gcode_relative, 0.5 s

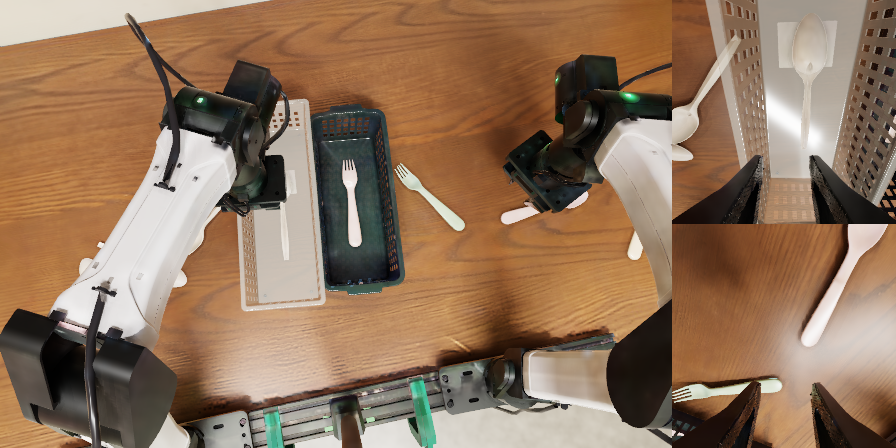R 280 -332 106, 0 0 -100, -90 -43 0, 35. L 337 72 119, -3 0 -100, -12 -99 0, 32. Camera 148 -6 753, 20 -5 -98, -20 -98 1

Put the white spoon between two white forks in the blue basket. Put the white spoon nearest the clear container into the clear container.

T1 G91 G1 X-9.9 Y-48.2 Z-10.0 A-0.2 B-0.2 C-9.7 S35.7
T2 G91 G1 X10.9 Y65.1 Z-12.7 A0.0 B0.4 C-10.0 S35.6
